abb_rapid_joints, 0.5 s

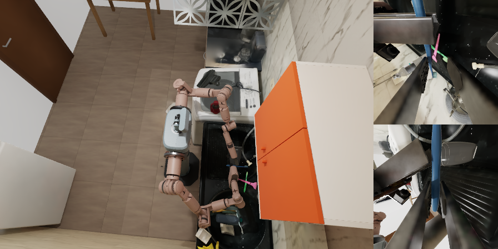R joints -53 62 69 -88 87 90 30, 447 -138 124, 0 80 -61, 1 -61 -80, 13. L joints -31 106 62 -90 40 19 -76, 493 -110 129, 44 -66 -61, 0 68 -74, 33. Camera 112 -526 1826, -4 39 -92, 100 9 0
T_ROB_R: MoveAbsJ [-53.0,62.4,68.9,-88.4,86.7,90.3,30.2], vmax, fine, tool0;
T_ROB_R: g_MoveTo 12.7;
T_ROB_L: MoveAbsJ [-30.7,106.1,62.5,-90.3,40.0,18.8,-75.6], vmax, fine, tool0;
T_ROB_L: g_MoveTo 32.9;

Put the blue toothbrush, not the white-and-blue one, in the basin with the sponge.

T_ROB_R: MoveAbsJ [-49.0,52.1,67.4,-85.4,85.0,99.9,26.4], vmax, fine, tool0;
T_ROB_R: g_MoveTo 0.0;
T_ROB_L: MoveAbsJ [-36.0,90.0,64.2,-107.5,48.2,19.0,-68.8], vmax, fine, tool0;
T_ROB_L: g_MoveTo 55.7;
